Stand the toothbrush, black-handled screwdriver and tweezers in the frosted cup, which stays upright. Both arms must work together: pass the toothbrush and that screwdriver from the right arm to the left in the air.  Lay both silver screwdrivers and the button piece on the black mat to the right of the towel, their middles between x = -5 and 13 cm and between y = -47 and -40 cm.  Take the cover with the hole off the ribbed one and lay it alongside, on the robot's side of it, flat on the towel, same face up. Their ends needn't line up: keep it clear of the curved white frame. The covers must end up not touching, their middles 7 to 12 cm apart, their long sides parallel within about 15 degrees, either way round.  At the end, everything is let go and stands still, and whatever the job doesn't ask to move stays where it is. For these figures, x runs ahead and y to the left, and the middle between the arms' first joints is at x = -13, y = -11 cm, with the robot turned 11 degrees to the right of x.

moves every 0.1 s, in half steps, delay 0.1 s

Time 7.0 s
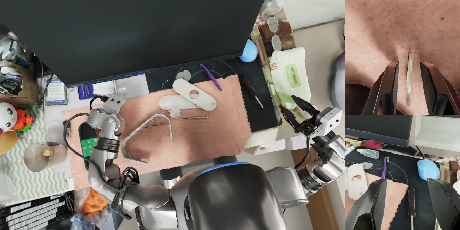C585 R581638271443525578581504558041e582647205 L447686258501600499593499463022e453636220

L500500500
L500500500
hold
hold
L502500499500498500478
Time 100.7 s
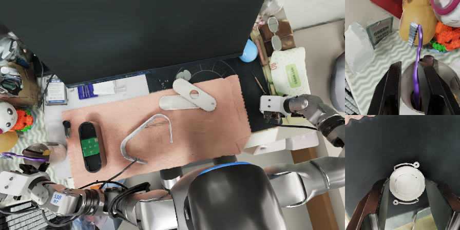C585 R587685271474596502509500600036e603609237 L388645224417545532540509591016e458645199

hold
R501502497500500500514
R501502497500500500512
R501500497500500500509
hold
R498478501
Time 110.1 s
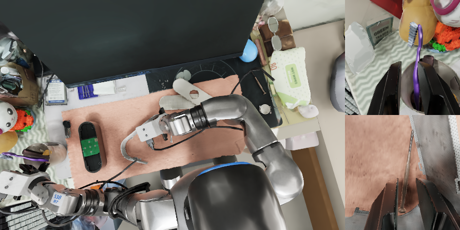C585 R486681256467594500462487592018e538621263 L388645224417545532540509591016e458645199

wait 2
R499508498e498504497
R500524500e497512492
R500532500e497516492
R503526501e498514494
R503512501
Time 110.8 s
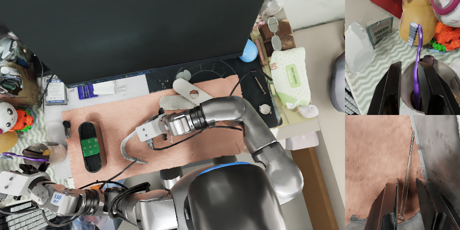C585 R485684256466594500462487591018e537622263 L388645224417545532540509591016e458645199

R504506499
R506506498
R506506498
R506506498
R506506498
R506506498
R506506498
R506504498501502497483
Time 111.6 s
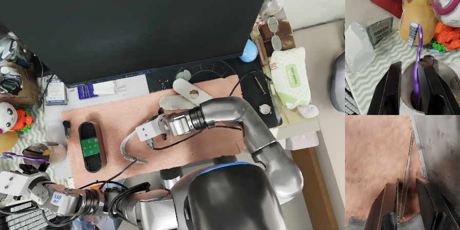C585 R485684256466594500462486591018e537623262 L388645224417545532540509591016e458645199

R506500498501502497483
R504500499501502497495
R503500498499500498495
R502500499497500499495
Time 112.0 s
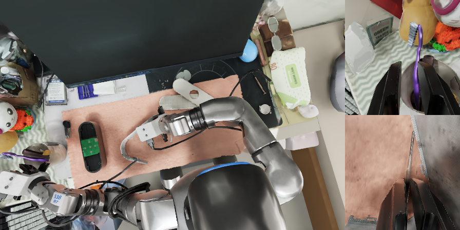C585 R485685257466594501462485591006e537623262 L388645224417545532540509591016e458645199

hold
hold
hold
hold
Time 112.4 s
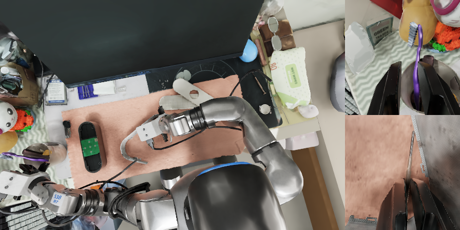C585 R486685256466594501462486591006e538623263 L388645224417545532540509591016e458645199

R498488494498502501495e501496502
R493458486496506508495e506490508
R486418476492508517495e512482514
R482384471494504523495e517474517
R488372469498496526495e519472516
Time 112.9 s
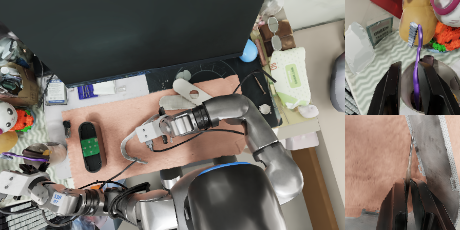C585 R485677254462592499466487593006e539621264 L388645224417545532540509591016e458645199

R497382475504490524495e517474515
R501414484506492520495e514482510
R499452491505494511495e505490504
R496478498502498506495
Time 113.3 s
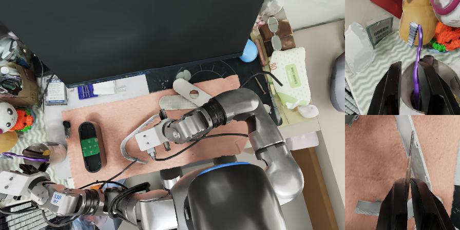C585 R485659250451587499465481592006e542617266 L388645224417545532540509591016e458645199

R496490501
R496492501
R496494501
R496494501
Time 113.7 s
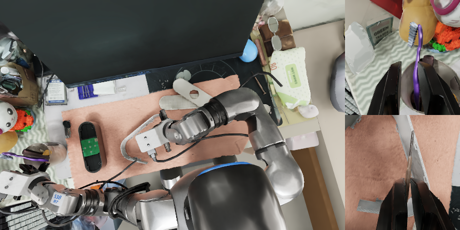C585 R485658250451587499464481591006e542617266 L388645224417545532540509591016e458645199

R497496502
hold
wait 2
R502498506498504501495e506502501
R510500525492514503495e519508504
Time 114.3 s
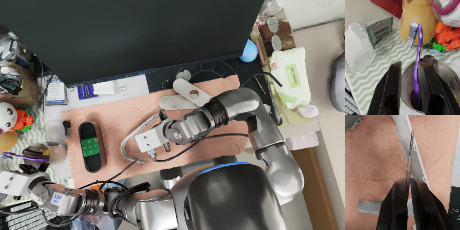C585 R485658251450587499465481592006e544618267 L388645224417545532540509591016e458645199

R524504552483530504495e543520507
R542510578476546504495e565530506
R563514602472558505495e583534501
R594524619471568503495e602534493
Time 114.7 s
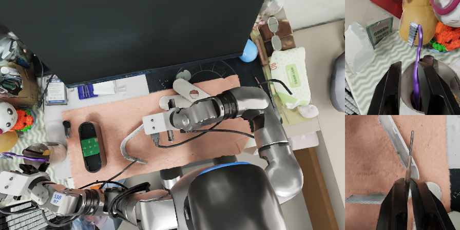C585 R492660263448586500491494599006e555622267 L388645224417545532540509591016e458645199

R628530626472576502495e613530481
R658536617476578497495e617522465
R684534601480578492495e615510455
R702528582485576489495e608496445
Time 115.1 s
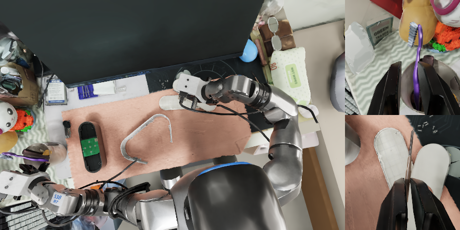C585 R516667282452587509534509594006e573626263 L388645224417545532540509591016e458645199

R711518559490570485495e599484439
R701504539495560482495e583474440
R681490523500550478495e566466447
R653482511501540480495e550464456
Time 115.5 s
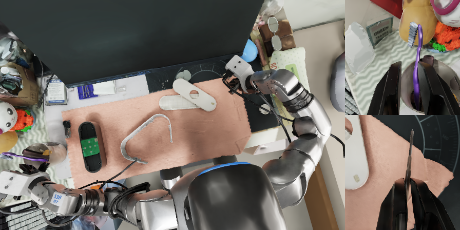C585 R554671292468593520571509570006e590624253 L388645224417545532540509591016e458645199

R616480503500530483495e535470466
R573484501502518489495e520480479
R536492499501510494495e509490492
R517498500499504496495
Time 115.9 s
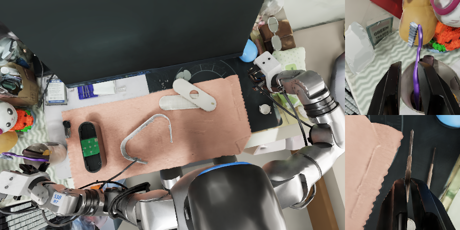C585 R573668292480595524582502557006e597619247 L388645224417545532540509591016e458645199

R509500499
R509502499
R511504495
R509504496
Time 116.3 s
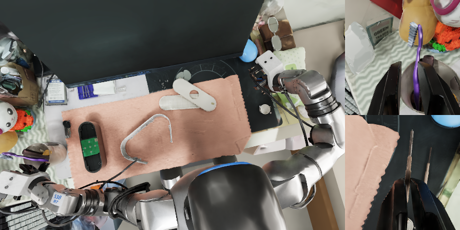C585 R573668293480595525582502557006e597619247 L388645224417545532540509591016e458645199

R508502497
R505502497
hold
R501522502500502500496e499512498
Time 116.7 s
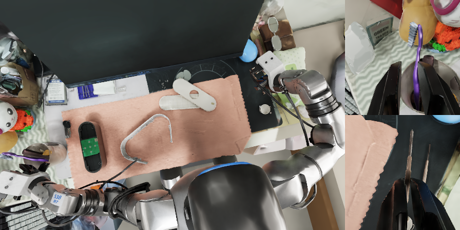C585 R574668292481595524582502557006e597620247 L388645224417545532540509591016e458645199

R502570506e492534496
R502612503e487552492
R502604499e486548490
R502558499e493526493
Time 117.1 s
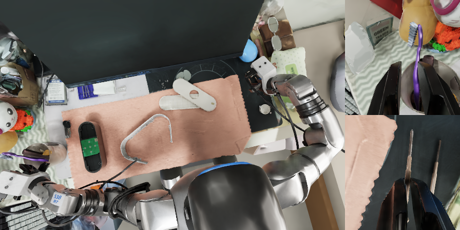C585 R574683292481595524583503555006e595624246 L388645224417545532540509591016e458645199

R501518502
hold
hold
hold
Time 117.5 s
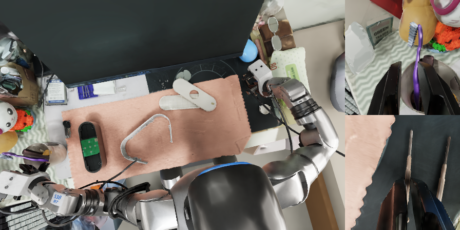C585 R574685292482595525583502556005e595627245 L388645224417545532540509591016e458645199

hold
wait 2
R501502497499498498540
R501502497499498498540
R501500502502500499540
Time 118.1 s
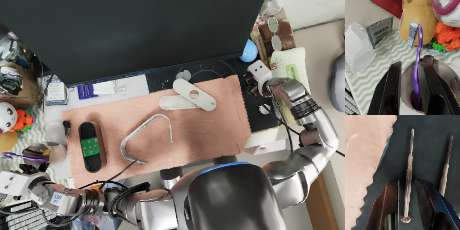C585 R573685292481595524583502556036e595627245 L388645224417545532540509591016e458645199

R503500501502500499540
R500490500500500500532
R500480500498500501516
R491458497
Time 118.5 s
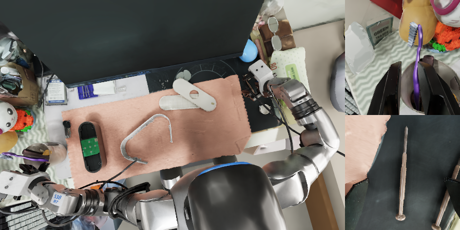C585 R575685292484596525583499556079e595626245 L388645224417545532540509591016e458645199

R488436504
R470426502510494510500
R451428492513488515500
R444440490514484517500
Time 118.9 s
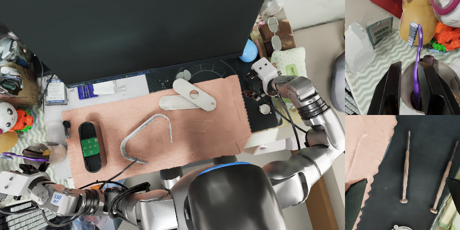C585 R573676291482595525582501557081e597623245 L388645224417545532540509591016e458645199

R450450491515486514500
R469468497510492510500
R482480502507496507500e505488497
R492488506
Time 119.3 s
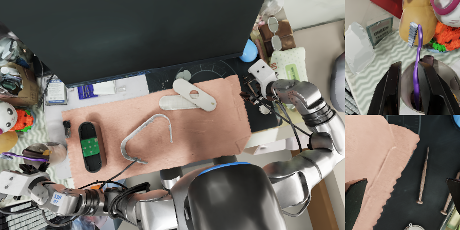C585 R567670289474592529578502563081e598622243 L388645224417545532540509591016e458645199

R492492503
R490498500
R494496502
R494496502
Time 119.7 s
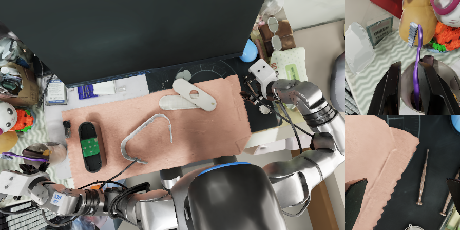C585 R566669289473592530578502563081e599621243 L388645224417545532540509591016e458645199

R497496502
R497498502
R499498503
hold
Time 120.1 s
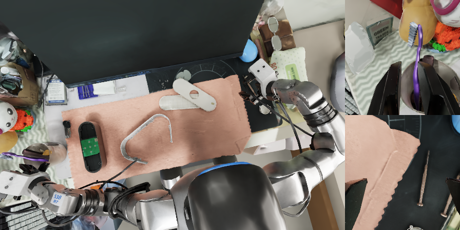C585 R566669289473591530577502563081e599621243 L388645224417545532540509591016e458645199

hold
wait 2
R511504505499506498460
R521508512501510497460
R526510513501512497460
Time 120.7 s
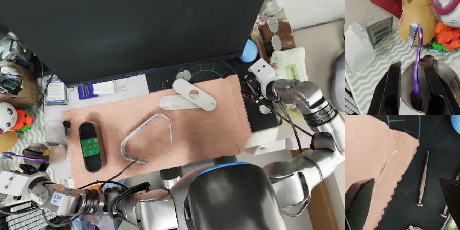C585 R567669290473591530579503561047e599621243 L388645224417545532540509591016e458645199

R526514513502512496472
R528516512502514496485
R531518513501516494500
R533516513501516494500
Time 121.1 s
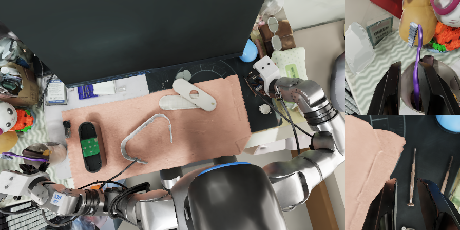C585 R571671293477591534583500555020e599621242 L388645224417545532540509591016e458645199

R530514511501512494500
R528514512502512496500
R526516509499512496500
R526516509499512496500
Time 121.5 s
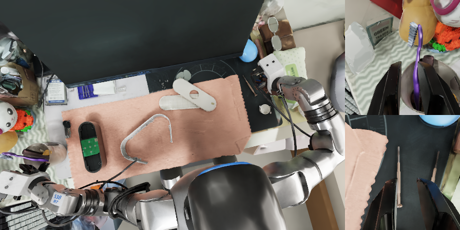C585 R576673295482591536587498549020e598622242 L388645224417545532540509591016e458645199

R526516509499510496500
R521512510502510496500
R518510509501508497500
R515508507501508497500
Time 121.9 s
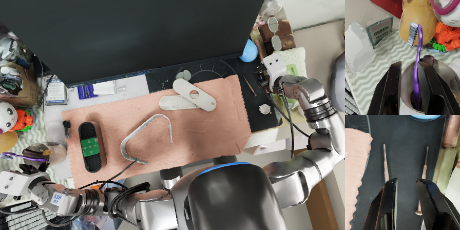C585 R579675296485592537590497543020e598623243 L388645224417545532540509591016e458645199

R516510506501506497500
R512512504
R513512505501504497500
R511512502
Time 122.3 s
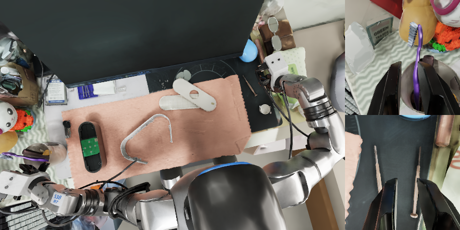C585 R581676298487591539591496541020e598623243 L388645224417545532540509591016e458645199

R511510502
R509508503501502497500
R509510503
R511510505501504497500
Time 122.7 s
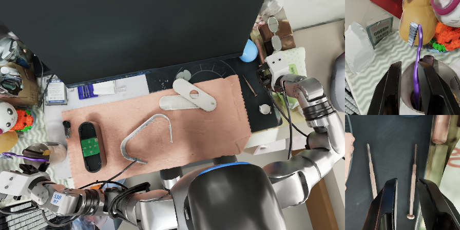C585 R583677298488592539592495540020e598624243 L388645224417545532540509591016e458645199

R511510505
R509508503
R508510502
R506510501
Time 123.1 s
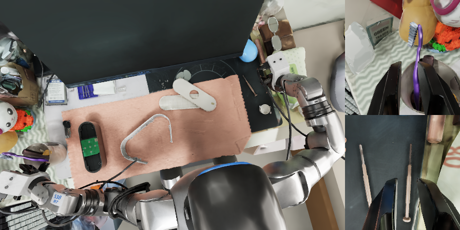C585 R584678299489591539592495538020e597624243 L388645224417545532540509591016e458645199

R506512501
R506510501
R504508502
R503504501
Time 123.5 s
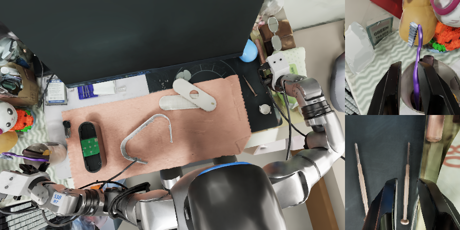C585 R585680299489591539592495538020e597625243 L388645224417545532540509591016e458645199

hold
hold
hold
hold
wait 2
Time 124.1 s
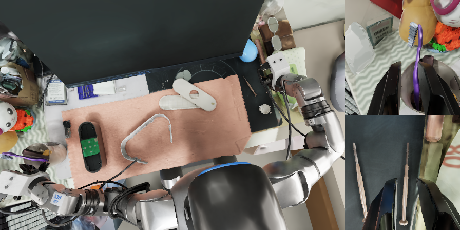C585 R585680299490592539592494538020e597625243 L388645224417545532540509591016e458645199

R500514500500502500500e497508499
R502536499500504500500e492520498
R503544498e491524497
R507528500e494514499
R506512498
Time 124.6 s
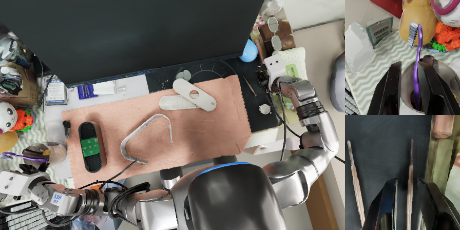C585 R585685299490591540593495537020e596627243 L388645224417545532540509591016e458645199

R504506495
R503506493
R503506493
R503506493
R503506493
R503506493
R503506493
R502502496497502499481
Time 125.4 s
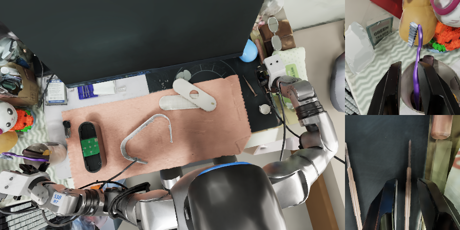C585 R585685300490591540593494537020e596628243 L388645224417545532540509591016e458645199

R503500493497502499481
R503498493497502499494
R502498496
R501498497
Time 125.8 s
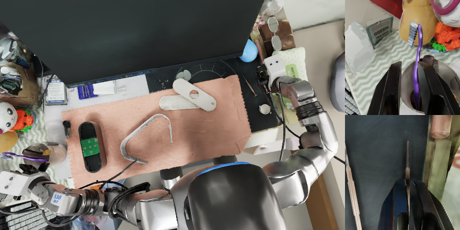C585 R585685300491591540593493537004e596628243 L388645224417545532540509591016e458645199

hold
R501492497
R498484497
R493484497
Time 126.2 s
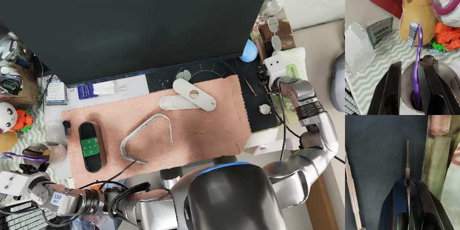C585 R586685298492592538593493536004e596628243 L388645224417545532540509591016e458645199

R488484501
R486484505
R486484505
R489488505
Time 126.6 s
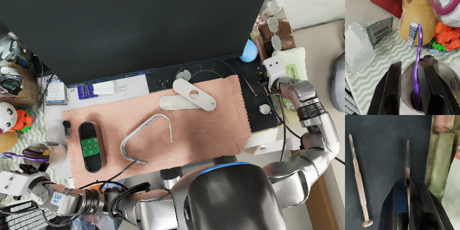C585 R584684297492592538593493536004e596627243 L388645224417545532540509591016e458645199

R489492505
R488494504
R485496503
R485496503
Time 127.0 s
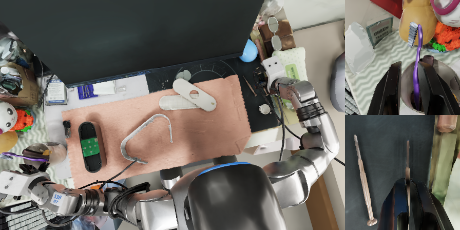C585 R583684297492592538593493536004e596628243 L388645224417545532540509591016e458645199

R488494504
R489496505
R489500505
R489502505
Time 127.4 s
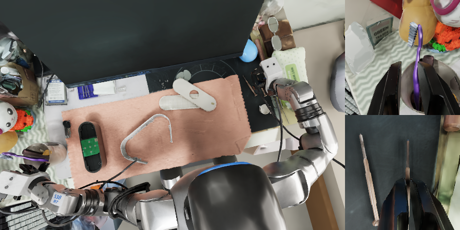C585 R582684296492592538593494536004e596629242 L388645224417545532540509591016e458645199

R492502506
R493502505
R493500505
R496498505
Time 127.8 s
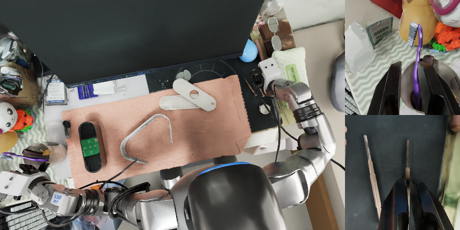C585 R581685296491592538593494536004e595629242 L388645224417545532540509591016e458645199

R498498504
R496498505
R498498504
R498498504
R498498504
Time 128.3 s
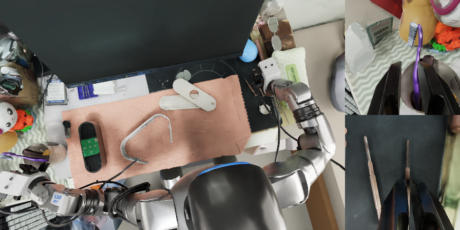C585 R581685297491592539593494536004e595629242 L388645224417545532540509591016e458645199

hold
R498498501503500501514
R498498501503500501512
R498498501501500502507
hold
R501476502
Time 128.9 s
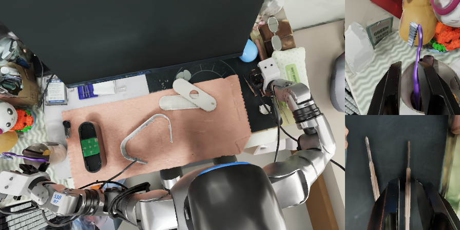C585 R581685297490592539593494536015e596629242 L388645224417545532540509591016e458645199

R501454502
R497462499
R496480501
R497494499
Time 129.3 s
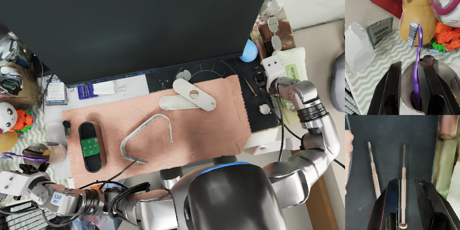C585 R581680297491591539593494536015e596627242 L388645224417545532540509591016e458645199

hold
hold
hold
hold
